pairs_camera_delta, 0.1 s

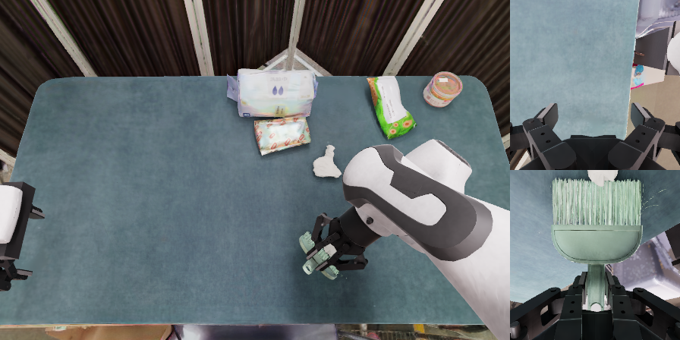R 134 186 690, -53 65 55, 63 73 -26, 20. L -362 119 530, 0 39 92, 4 92 -39, 85. Camera 843, 1 -38 -93

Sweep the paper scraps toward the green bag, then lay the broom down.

R: position x=+47 y=-29 z=+16 rotation rx=-1.5 ry=-2.1 rz=-7.7 grip=-20 | L: position x=+0 y=+0 z=+0
